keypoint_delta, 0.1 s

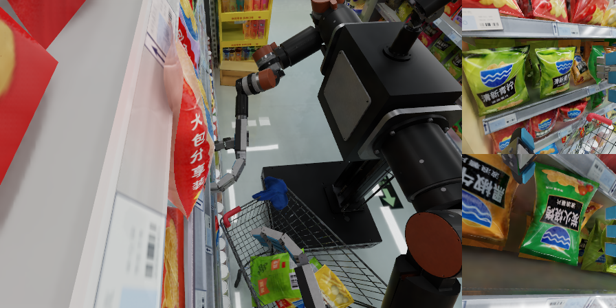R -76 744 496, -99 14 -3, 2 30 95, 139, tips -101 -35 149, -162 -197 129, -134 -218 126, -104 -235 124. L 89 720 68, -92 38 -9, -23 -33 92, 144, tips -104 36 147, -157 205 127, -127 222 126, -94 234 127. Camera 583, 0 83 57, 100 0 0

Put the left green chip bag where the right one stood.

R488499499500499495501502504t501500500i500500500m500500500r500501500 L500500500499499504501501496t500500500m500500500r500501500
